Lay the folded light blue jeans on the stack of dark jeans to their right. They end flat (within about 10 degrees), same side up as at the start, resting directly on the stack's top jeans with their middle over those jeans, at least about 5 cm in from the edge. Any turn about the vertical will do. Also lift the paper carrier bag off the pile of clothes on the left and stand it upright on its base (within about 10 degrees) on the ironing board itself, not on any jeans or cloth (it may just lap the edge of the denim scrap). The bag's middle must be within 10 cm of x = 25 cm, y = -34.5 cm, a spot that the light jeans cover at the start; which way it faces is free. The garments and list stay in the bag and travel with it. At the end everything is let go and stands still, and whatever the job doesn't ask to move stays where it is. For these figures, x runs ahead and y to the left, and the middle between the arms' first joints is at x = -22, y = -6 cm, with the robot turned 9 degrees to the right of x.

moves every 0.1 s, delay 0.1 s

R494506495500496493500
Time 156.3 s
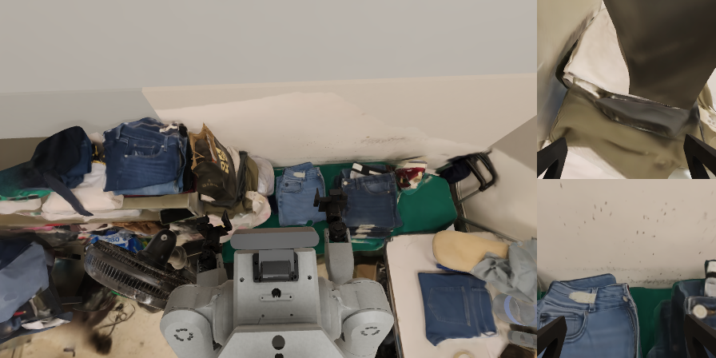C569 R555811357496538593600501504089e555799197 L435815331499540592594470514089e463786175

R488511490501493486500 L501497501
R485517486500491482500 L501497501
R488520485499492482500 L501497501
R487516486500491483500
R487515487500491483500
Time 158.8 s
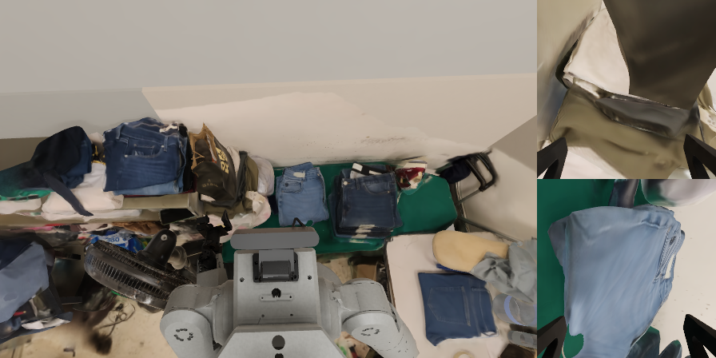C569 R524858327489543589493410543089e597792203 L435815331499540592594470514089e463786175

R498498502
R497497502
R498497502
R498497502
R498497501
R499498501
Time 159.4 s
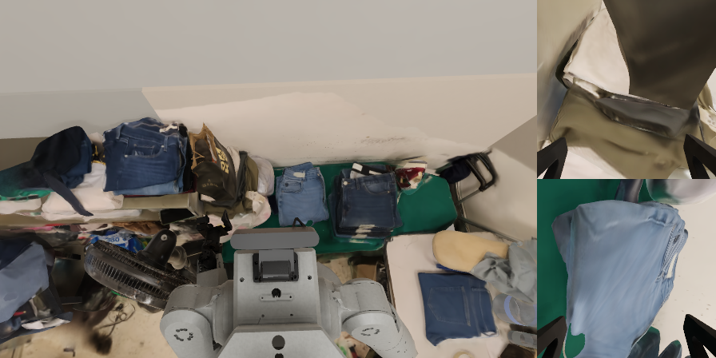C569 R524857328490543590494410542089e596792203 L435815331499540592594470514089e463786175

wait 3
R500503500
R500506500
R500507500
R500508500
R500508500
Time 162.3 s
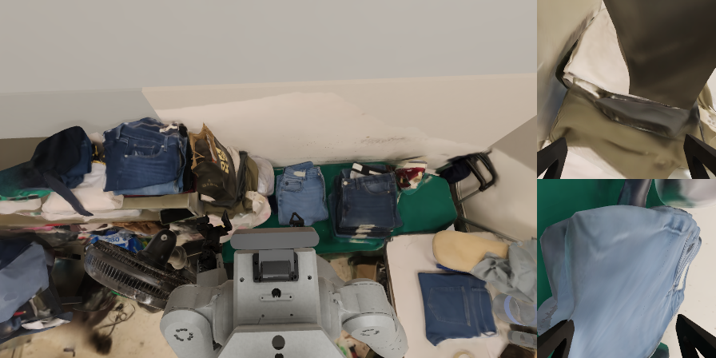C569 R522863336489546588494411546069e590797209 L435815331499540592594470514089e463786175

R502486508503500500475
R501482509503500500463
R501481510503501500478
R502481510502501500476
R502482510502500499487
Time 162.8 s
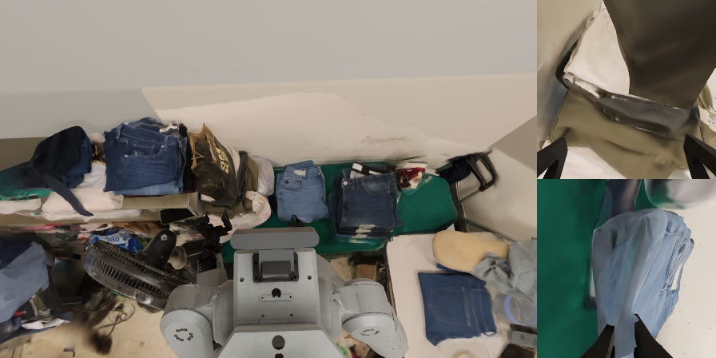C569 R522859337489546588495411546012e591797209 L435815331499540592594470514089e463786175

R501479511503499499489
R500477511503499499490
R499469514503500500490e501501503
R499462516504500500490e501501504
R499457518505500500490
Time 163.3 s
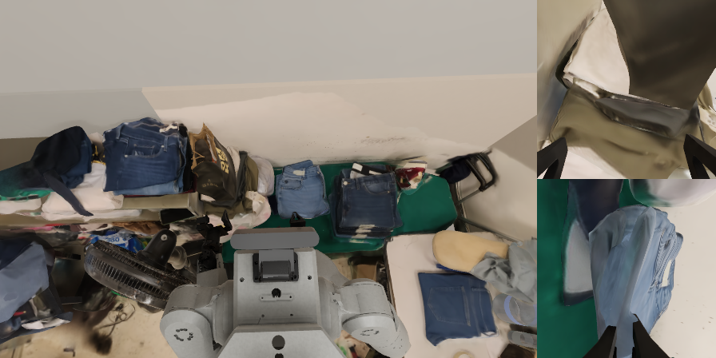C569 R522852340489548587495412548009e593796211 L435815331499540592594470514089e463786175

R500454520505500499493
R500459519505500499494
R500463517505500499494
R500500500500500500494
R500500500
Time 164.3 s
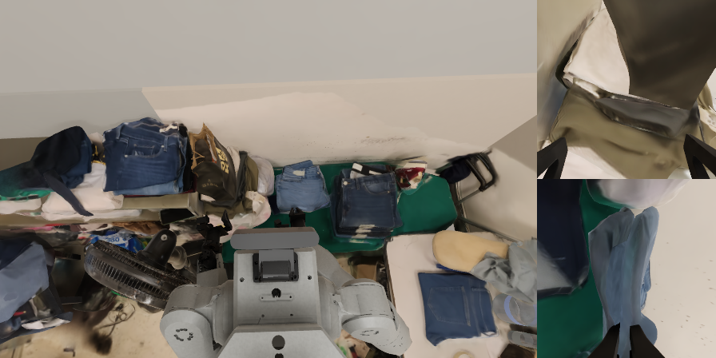C569 R521840345489548587495412548006e594797214 L435815331499540592594470514089e463786175

R501472508504500499494
R500449513506500499494
R499430517510500500494
R499426518512500500494e498502505
R501430516511499500494e495503503
R503431514510500500494
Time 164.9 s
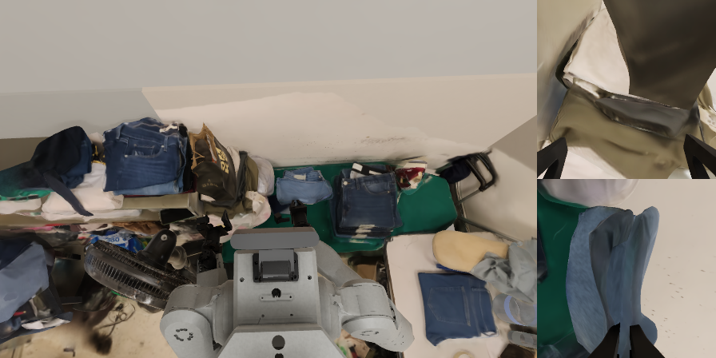C569 R522816350489542590494409542006e597796218 L435815331499540592594470514089e463786175

R501430510510500500494
R505426511511500500494
R511423511512500500494e500502509
R516424510512500500494e500502509
R515426507511500500494
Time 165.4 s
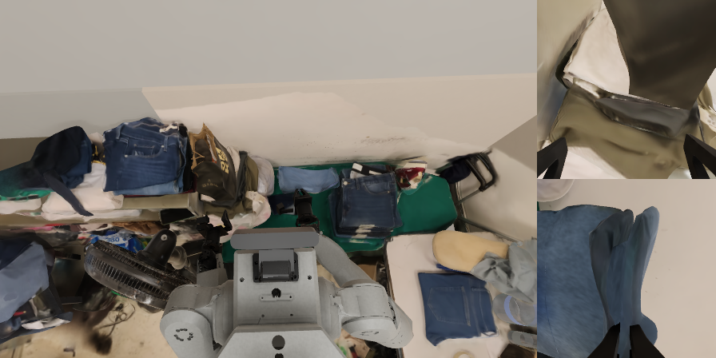C569 R524791353489536593495407535006e598797222 L435815331499540592594470514089e463786175

R511430504510499500494
R520437508510500500494
R530444510510500500494e514495511
R540463511507500499494
R545477510505499499494
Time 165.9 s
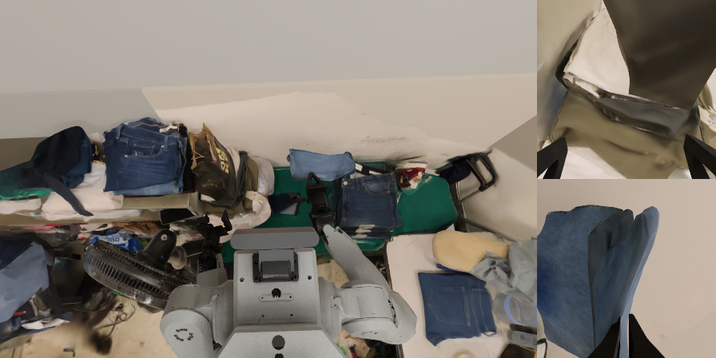C569 R535766358488527596498404527006e602796227 L435815331499540592594470514089e463786175

R552487510504500498494
R555491511504500498494
R555493512504500498494
R555493512504500498494
R555492513503500499494
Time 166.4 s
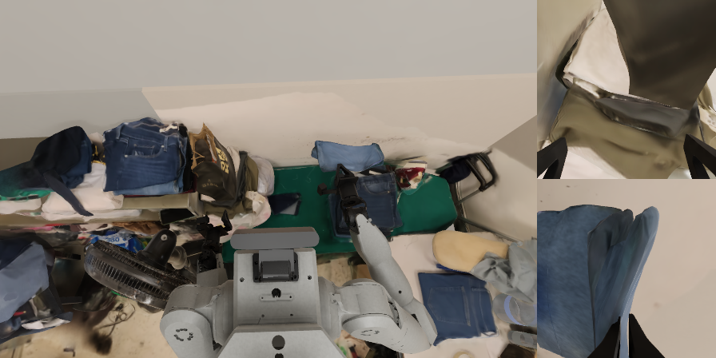C569 R562763365488525596498403525006e612788221 L435815331499540592594470514089e463786175

R555492513503500499494
R552493512504499499494
R549494512505499499494
R537505508504500499494e508491493
R528514505503500499494e505493492
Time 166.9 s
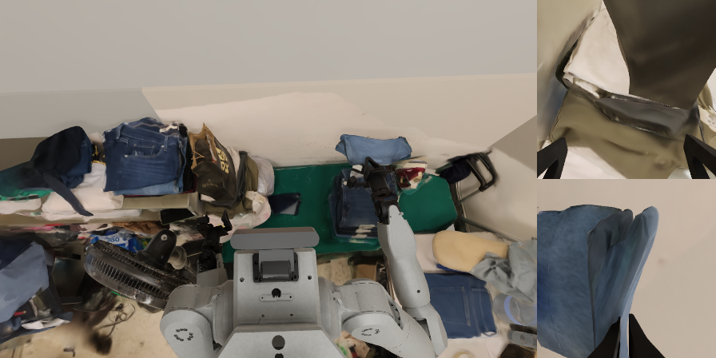C569 R588764371488524596498403524006e617784217 L435815331499540592594470514089e463786175

R513523493
R506526484
R503520472503500499494
R503517465
R504514459503501499494
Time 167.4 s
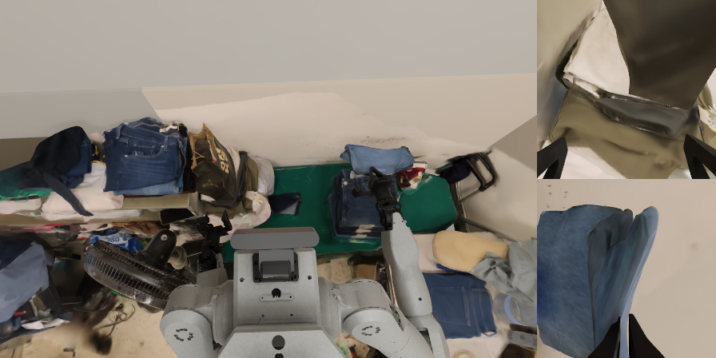C569 R594779365487525596498403524006e614781205 L435815331499540592594470514089e463786175

R503515457503500499494
R504523458
R505529460e463495459
R505536461e456499463
R507540461e454499465
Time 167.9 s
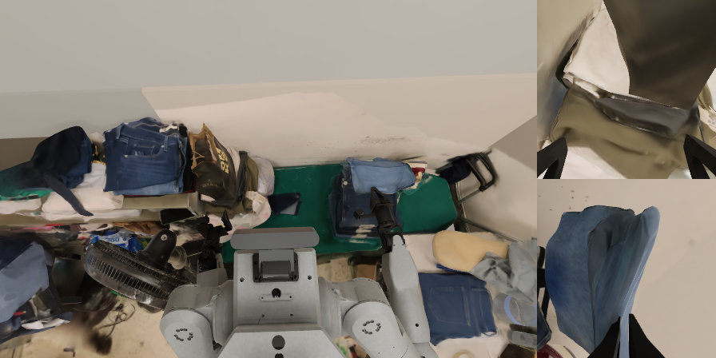C569 R595785347486518597496402518006e604775185 L435815331499540592594470514089e463786175

R508545461497502501494
R507542464498502501494
R506537469e462500481
R506535473e456507487
R506535476e457510492
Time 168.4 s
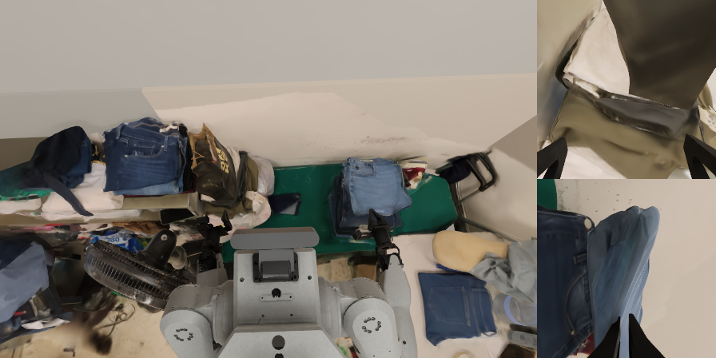C569 R597805330485522596496402522006e588773172 L435815331499540592594470514089e463786175

R506537478
R505534482
R504529485e475508501
R503527488e470512505
R501526491
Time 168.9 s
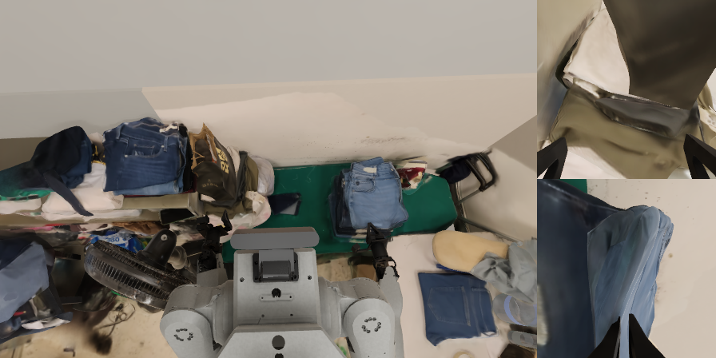C569 R599823320486523596496403523006e575776169 L435815331499540592594470514089e463786175

R501514496
R502504499e495503502
Re495502502
hold
hold
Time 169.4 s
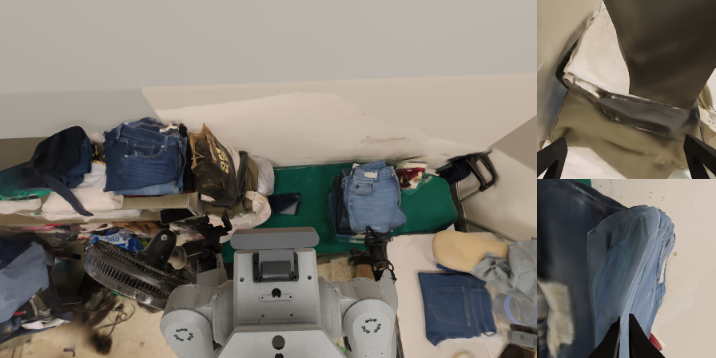C569 R599828318487520597497402520006e568779170 L435815331499540592594470514089e463786175

hold
hold
R500500500500500500514
R500500500500500500511
R501500494500500500518e481504501
R502500487500500500509e475503499
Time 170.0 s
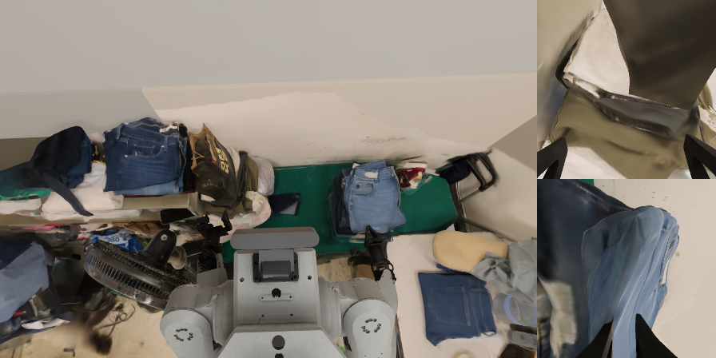C569 R599828318487522597496402521018e567779170 L435815331499540592594470514089e463786175

R501500480500501501509
R498500477
R495489476496498500505e483487485
R493479479493497499500e481486485
R486464487491497499505
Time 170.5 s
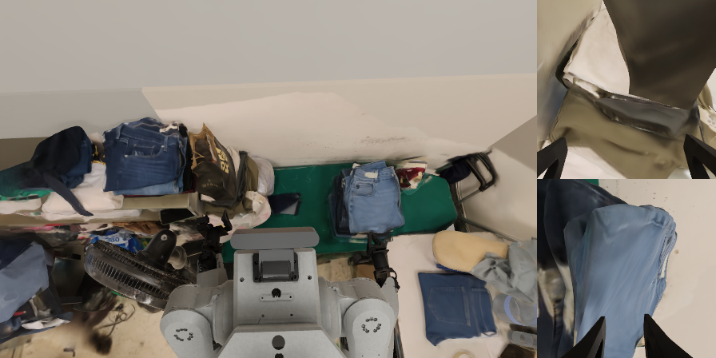C569 R601825310487524596495403524029e560777167 L435815331499540592594470514089e463786175

R480462491489495500500
R474458502490491499505
R472462510489489496500e509500501
R463467523490485495500e516515514
R458466534493484496500
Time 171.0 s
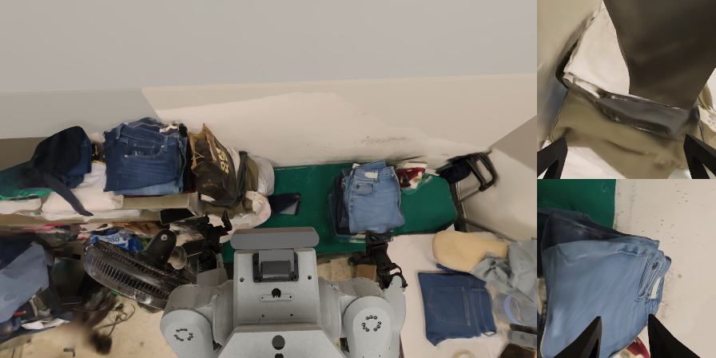C569 R590809309478545586486411543035e562773163 L435815331499540592594470514089e463786175

R456469536492483497505
R459467536491482495505e555527540
R458467537491482494505e559529553
R455465540491481495500e567529567
R453465540490480495504e577524581
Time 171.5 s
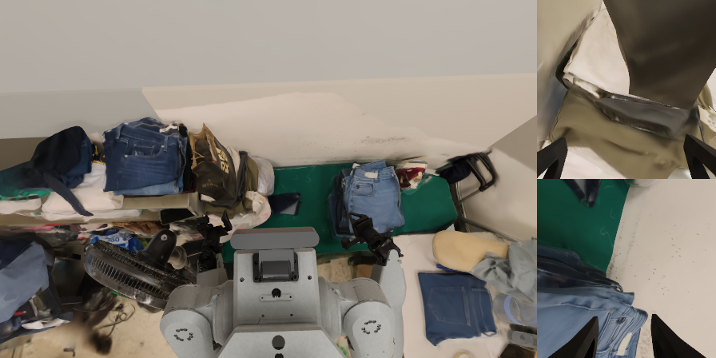C569 R571797324461560570469420551040e580784180 L435815331499540592594470514089e463786175

R452464541489479493500e584518598
R444463540490478491500e581514611
R437461539490477489500e576509626
R430459539490476486500e568505641
R423457539490474484500e561499658
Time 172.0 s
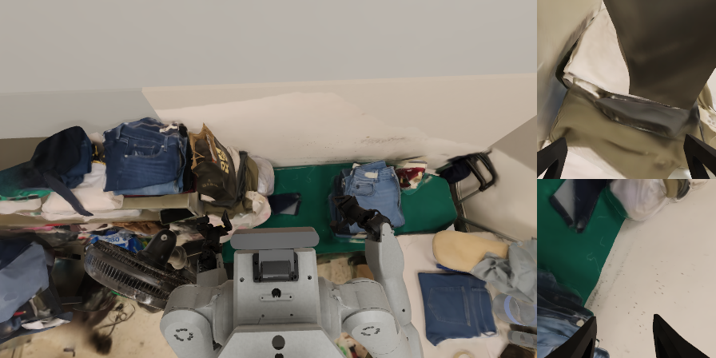C569 R556787336452568555455427551042e600791207 L435815331499540592594470514089e463786175

R416455540490472481500e555491677
R408452542489470479500e547482696
R401449545488468476500e535472714
R393445547487465473500e521462731
R385441550487463470500e506451747
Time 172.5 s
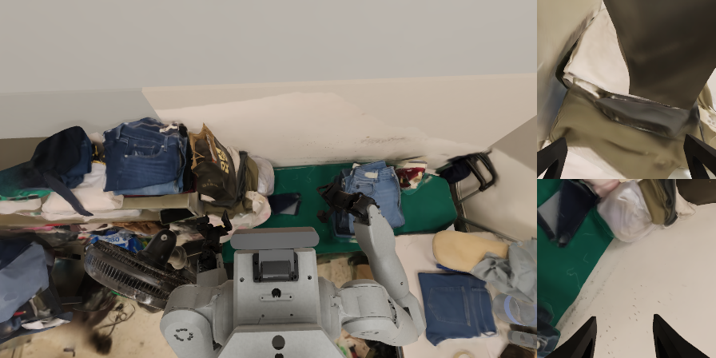C569 R540780343448572546444431546042e606794231 L435815331499540592594470514089e463786175

R377437553486460467500e491438760
R368432557486457463500e481419772
R360427560485454460500e474394784
R351422564485451457500e464370793
R344418568485448454500e452346799
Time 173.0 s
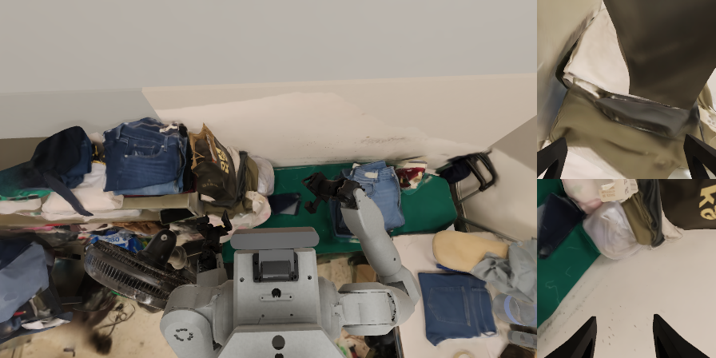C569 R524774350444575536437433539042e606794256 L435815331499540592594470514089e463786175

R336414572484446450500e438322803
R327411576484443447500e421299805
R321414577485443445500e407286799
R333419574486446445500e411283783
R327421576487446443500e393276776
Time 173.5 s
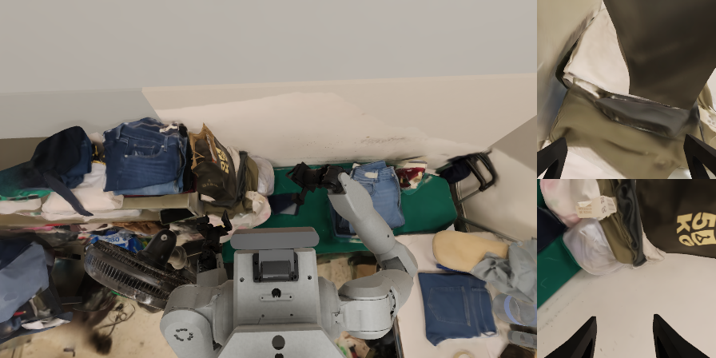C569 R509768354440576526431435531042e605788277 L435815331499540592594470514089e463786175

R321425578489447441500e376270767
R333430575490450441500e380269752
R326433577492450440500e363265743
R320437580493450438500e346260733
R313440582495451437500e329257722
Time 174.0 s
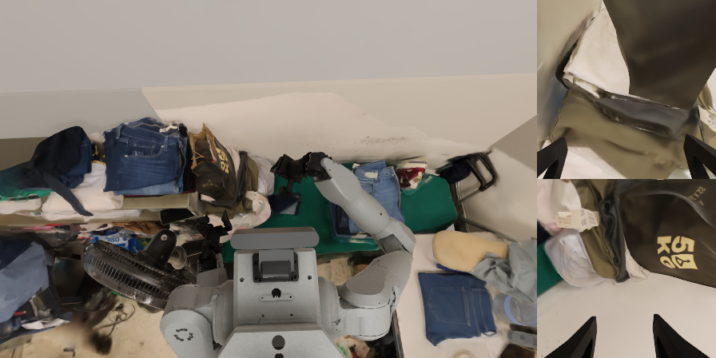C569 R497764357440578517425438522042e603781295 L435815331499540592594470514089e463786175

R324444579496454438500e334257707
R318447582498454437500e317255695
R312449585499454436500e300253682
R325452583501457438500e305263667
R337456580502460439500e311273653
